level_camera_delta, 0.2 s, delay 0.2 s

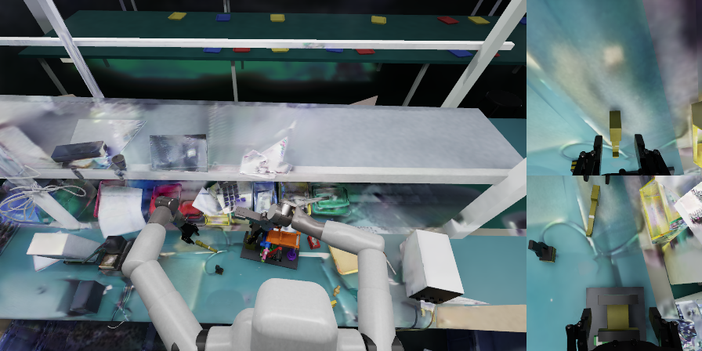R -54 1041 507, -49 87 11, 21 0 98, 69. L -329 1134 529, 29 95 -11, 37 -1 93, 38. Camera 1192, 1 77 63, 100 -1 0

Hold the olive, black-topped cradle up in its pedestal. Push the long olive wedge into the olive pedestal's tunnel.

R482533503500500500501 L512536492499501501501
